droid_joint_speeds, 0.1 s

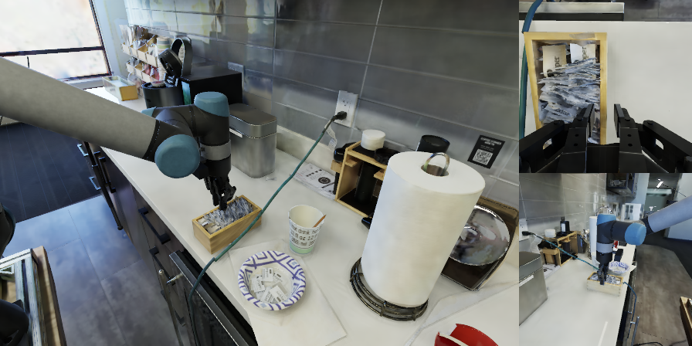R joints -200 -76 107 -121 -90 159, 550 -60 78, 0 0 -100, -1 100 0, 24. Camera 234 -574 552, 57 63 -53, 75 -66 2

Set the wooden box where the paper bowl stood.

[0.00, 0.00, 0.00, 0.00, 0.00, 0.00, 0.75]
